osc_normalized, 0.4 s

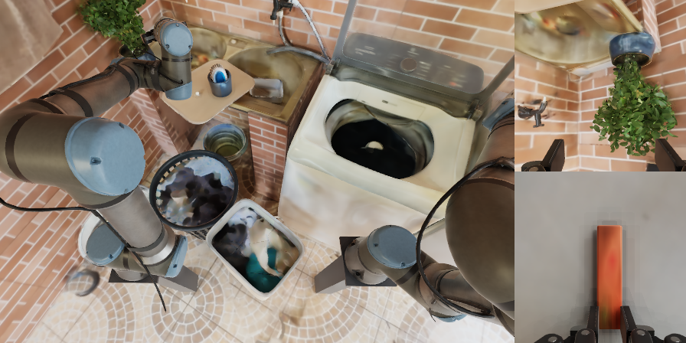R 188 -788 989, 2 -17 -99, -100 -10 0, 21. L 662 307 1150, 77 43 -47, -49 87 1, 79. Camera -181 -37 1699, 49 2 -87, 2 -100 -2

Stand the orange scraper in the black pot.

[0.049, 0.043, 0.161, -0.010, -0.021, -0.011, 1.00, 0.000, 0.000, 0.000, 0.000, 0.000, 0.000, -0.80]
